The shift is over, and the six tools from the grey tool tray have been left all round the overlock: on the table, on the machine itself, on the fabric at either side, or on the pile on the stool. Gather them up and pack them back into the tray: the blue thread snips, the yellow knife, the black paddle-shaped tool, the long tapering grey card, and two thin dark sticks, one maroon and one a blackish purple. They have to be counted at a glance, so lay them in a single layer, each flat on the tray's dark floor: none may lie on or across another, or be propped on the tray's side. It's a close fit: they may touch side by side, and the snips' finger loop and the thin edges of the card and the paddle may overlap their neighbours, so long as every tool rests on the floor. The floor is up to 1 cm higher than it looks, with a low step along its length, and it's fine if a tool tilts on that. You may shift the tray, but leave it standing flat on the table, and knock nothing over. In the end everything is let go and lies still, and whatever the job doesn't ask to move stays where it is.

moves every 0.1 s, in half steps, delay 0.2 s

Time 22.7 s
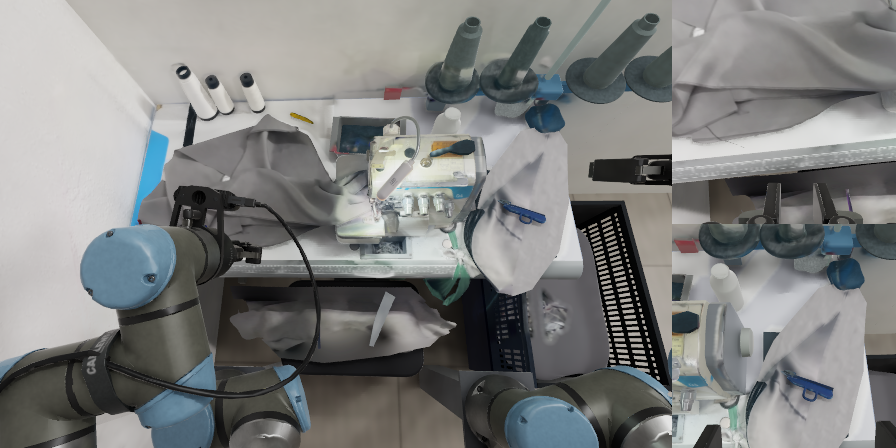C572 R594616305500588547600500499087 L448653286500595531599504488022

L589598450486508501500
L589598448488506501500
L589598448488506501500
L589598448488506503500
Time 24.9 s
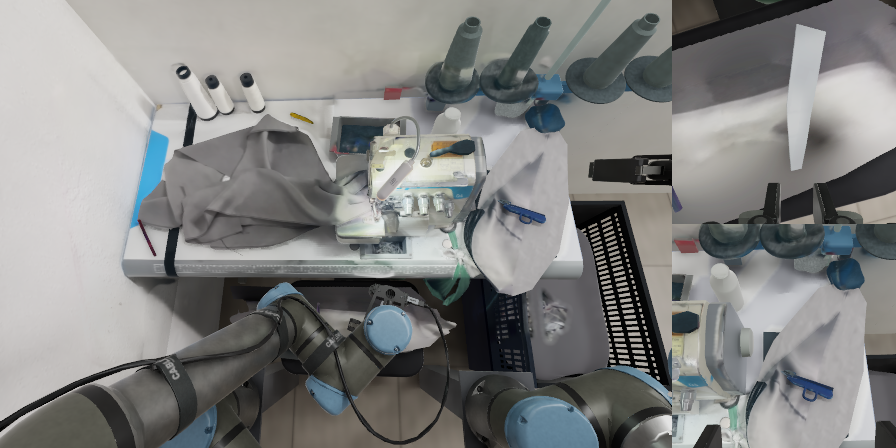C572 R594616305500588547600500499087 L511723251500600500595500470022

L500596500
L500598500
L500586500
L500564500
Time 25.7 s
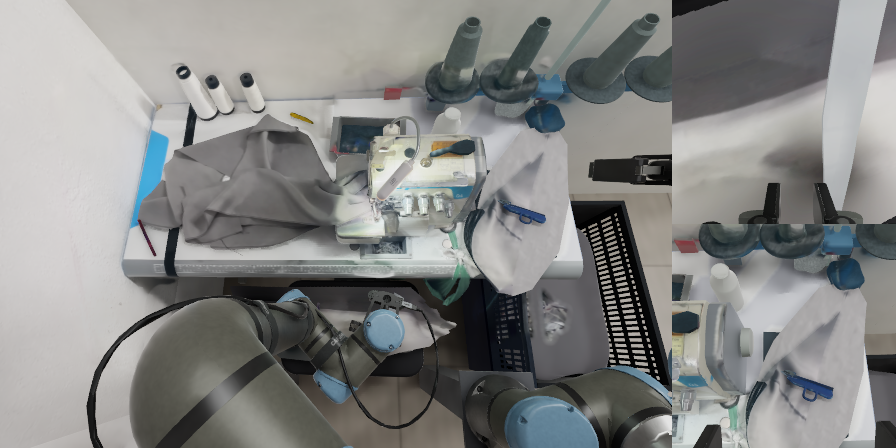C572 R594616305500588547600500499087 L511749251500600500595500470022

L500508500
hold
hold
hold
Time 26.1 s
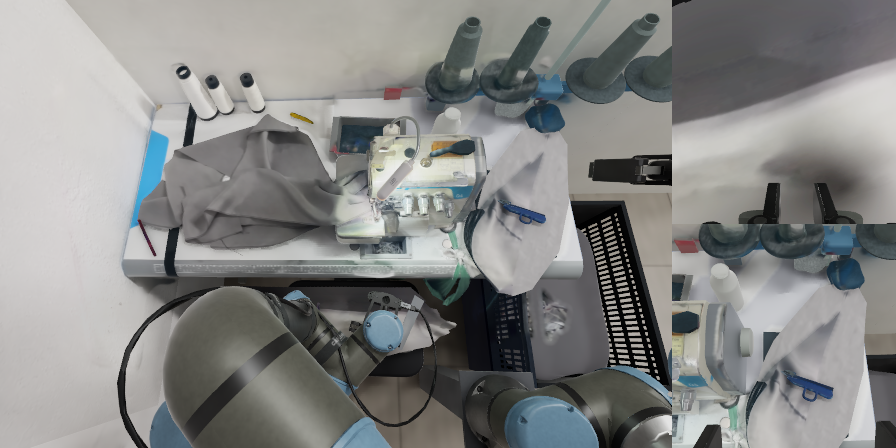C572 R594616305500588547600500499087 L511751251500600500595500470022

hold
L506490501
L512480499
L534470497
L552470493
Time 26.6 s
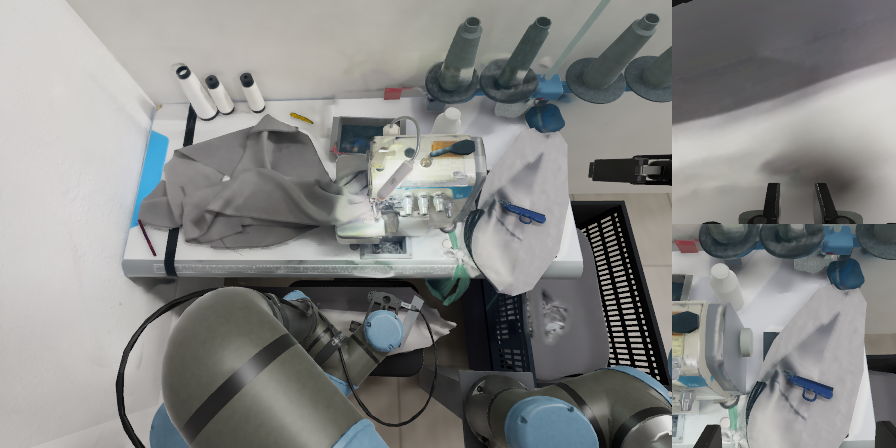C572 R594616305500588547600500499087 L512750251500600500595500470022

L561480491
L557492488500502500500
L551508489
L549516491
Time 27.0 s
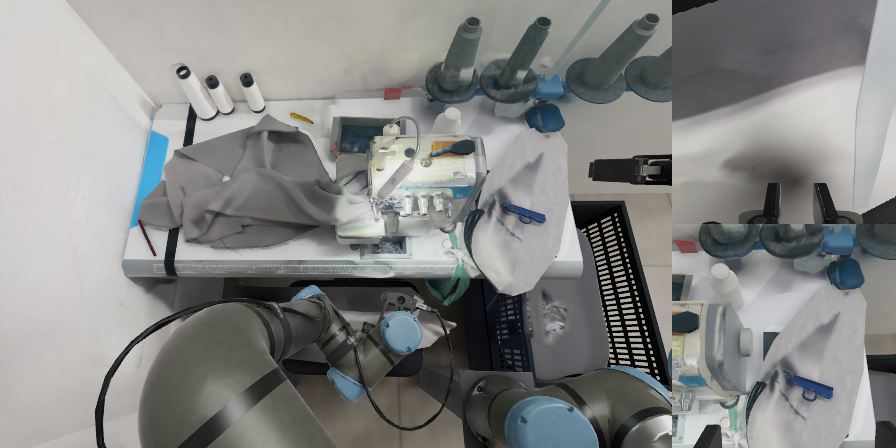C572 R594616305500588547600500499087 L520746250500600500595500470022

L542520495
L538518496
L522520497
L512522497
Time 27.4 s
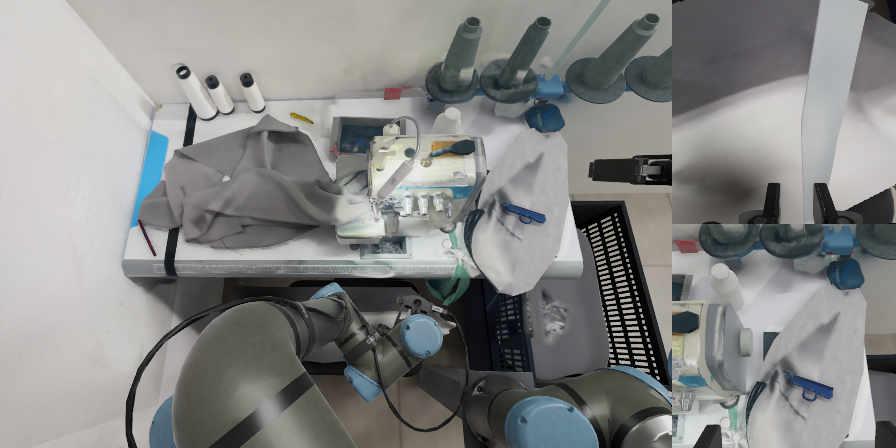C572 R594616305500588547600500499087 L530748248500600500595500469022

L502516498
L502508500
hold
hold
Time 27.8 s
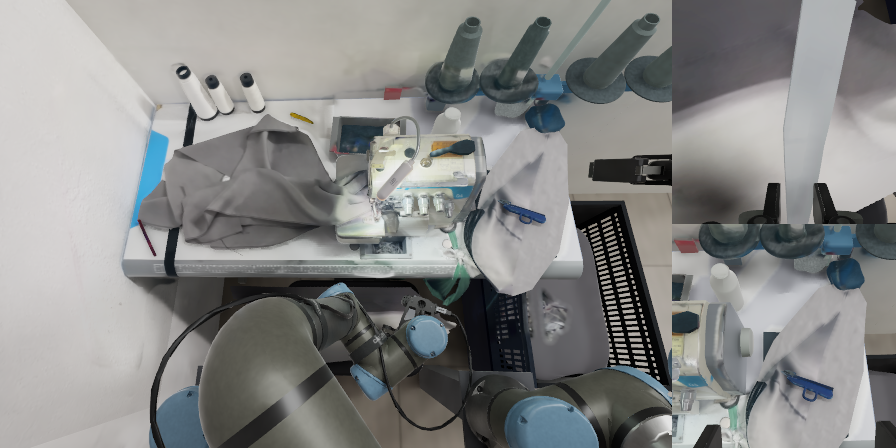C572 R594616305500588547600500499087 L531751248500600500595500469022

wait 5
L500502500
L500504500
L498506500
L498506500
L498504500
L498504498
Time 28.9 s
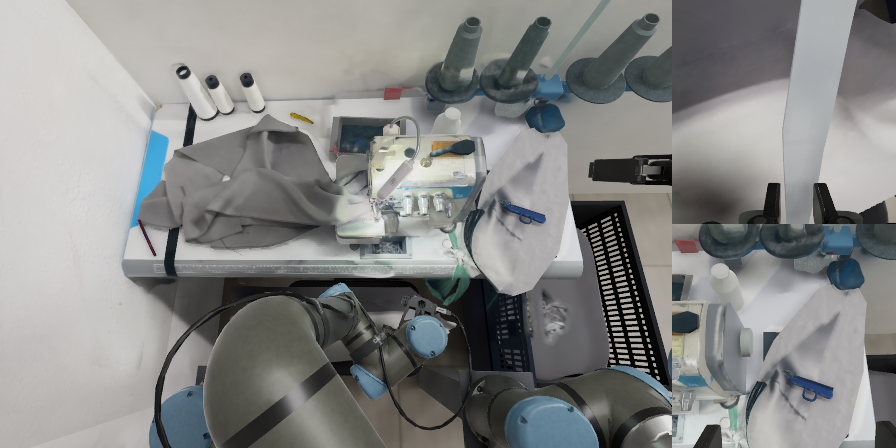C572 R594616305500588547600500499087 L531752248500600500595500469022

L498504498
L498506498
L498506498
L498506498
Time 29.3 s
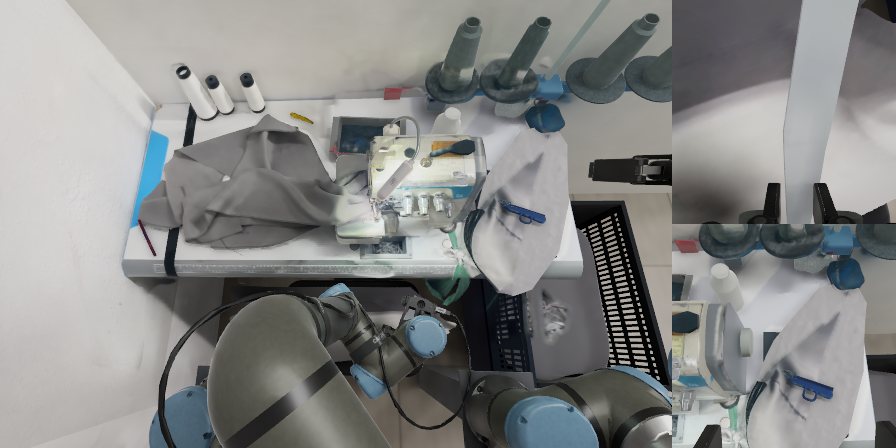C572 R594616305500588547600500499087 L531752248500600500595500469022

L498506500
L498506500
L498504500
hold
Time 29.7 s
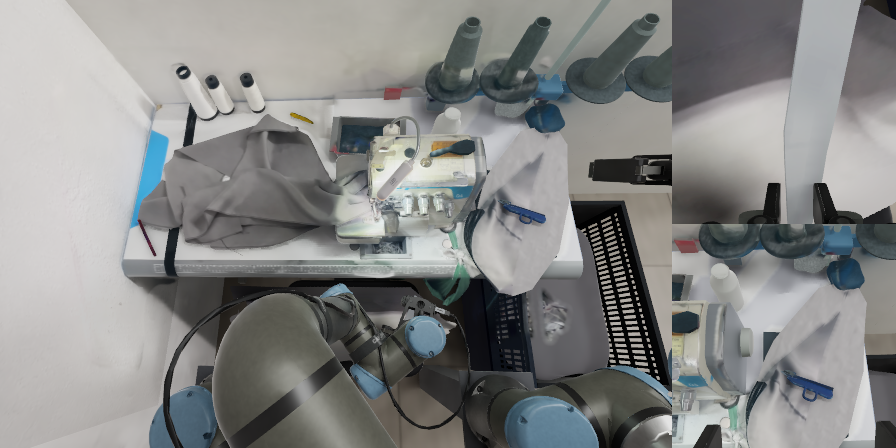C572 R594616305500588547600500499087 L531753248500600500595500469022

L500500500500500500477
L500500500498500500477
L500500500498500500479
L500500500500500500489
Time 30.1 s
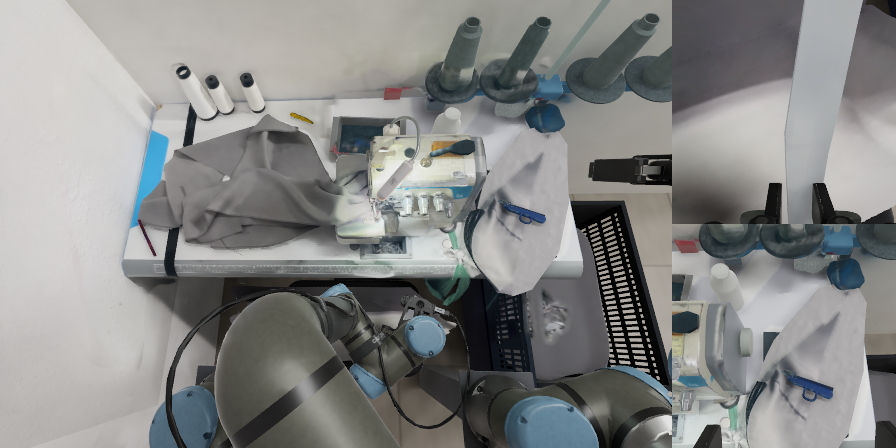C572 R594616305500588547600500499087 L531754248500600500595500469016

L500500500502500500489
L500500500500500500489
hold
hold
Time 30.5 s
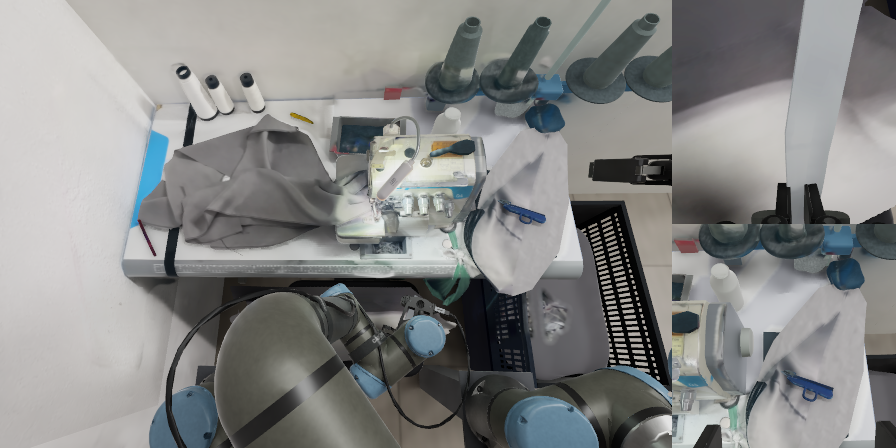C572 R594616305500588547600500499087 L531754248500600500595500469011

hold
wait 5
L500484500
L500468500
L491446504
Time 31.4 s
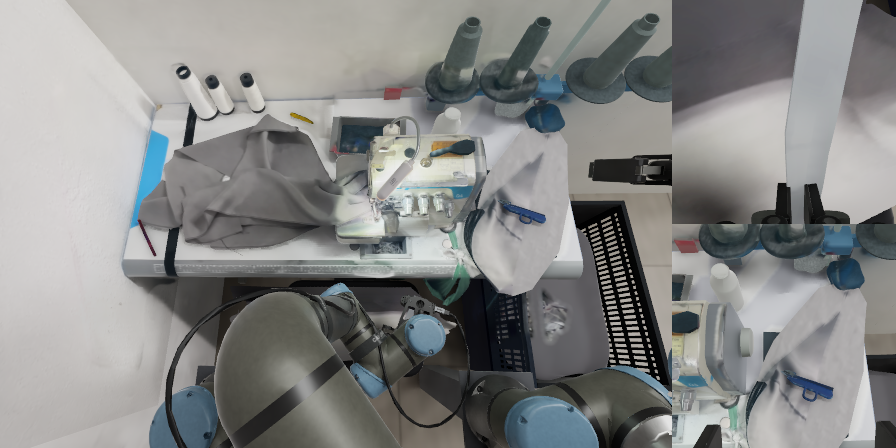C572 R594616305500588547600500499087 L531754248500600499595500469011

L481438506
L461416517500508500490
L450402523500516500490
L435388532502522500490
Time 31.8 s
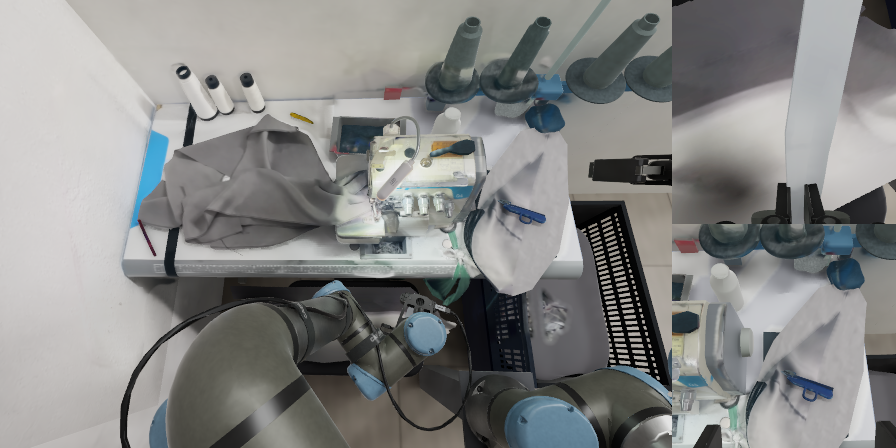C572 R594616305500588547600500499087 L529744249500600499595500469011

L432388537502524500490
L425388543500524500490
L425392549500524500490
L422396554500522500490
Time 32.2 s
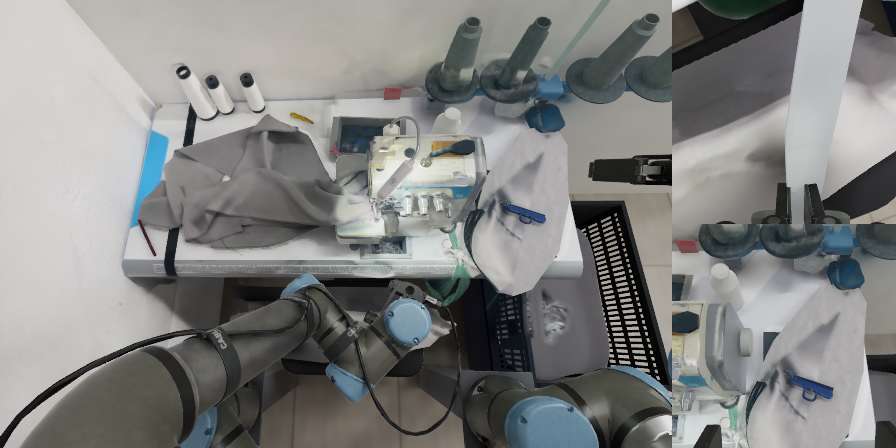C572 R594616305500588547600500499087 L518725255500600500590500457011

L421400558500524500490
L418406565500524500490
L419408571500524500490
L419416579500522500490
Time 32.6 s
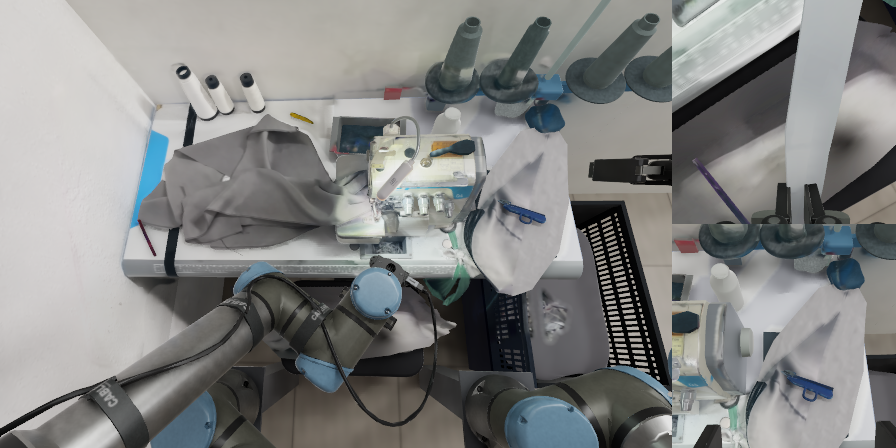C572 R594616305500588547600500499087 L502704266500600499581500442011

L420420585500522500490
L420432595500524500490
L423438599500524500490
L427450608500524500490
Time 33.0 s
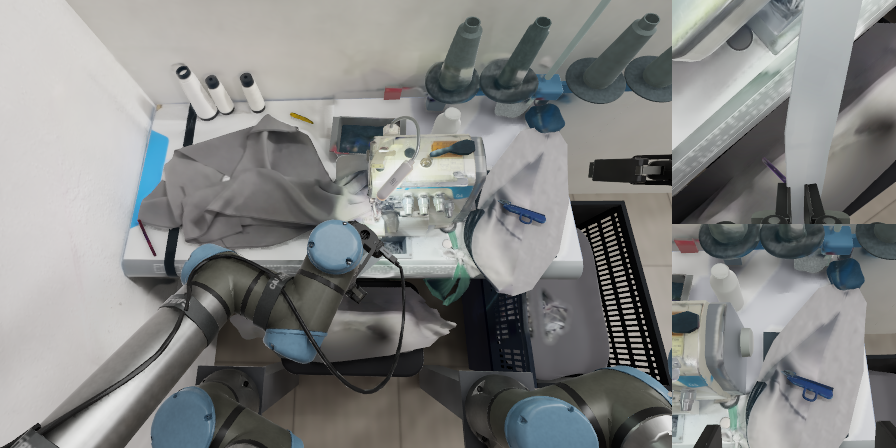C572 R594616305500588547600500499087 L487690281499600500572500431011

L432456613500522500490
L441470623500524500490
L448478628500524500490
L461494633500524500490
